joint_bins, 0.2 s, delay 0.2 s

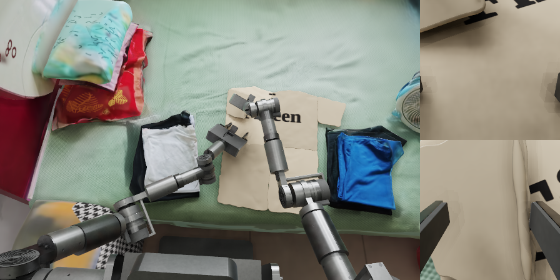R joints 157 -102 -94 -29 -7 62 41, 765 -149 52, 57 2 -82, -37 -89 -28, 50. L joints -118 -114 150 -44 33 33 -56, 659 -123 15, 72 -45 -53, -53 -85 0, 80. Camera 42 -40 1194, 43 3 -90, 6 -100 -1

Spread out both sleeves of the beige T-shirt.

127 128 130 121 131 131 127 161 128 128 128 128 128 128 128 255
